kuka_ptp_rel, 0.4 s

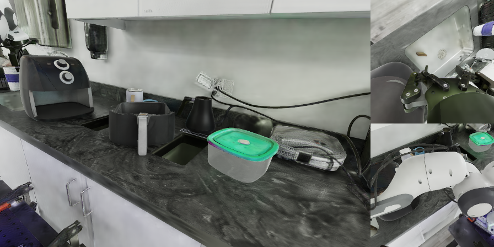R joints 51 56 14 -41 -15 118 94, 486 733 205, 22 29 -93, 52 77 37, 88. Camera 6 -535 336, 83 43 -35, 48 -87 8

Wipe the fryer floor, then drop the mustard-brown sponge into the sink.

PTP_REL {A1 -0.05, A2 -1.46, A3 0.14, A4 -1.00, A5 0.06, A6 -0.53, A7 0.20}
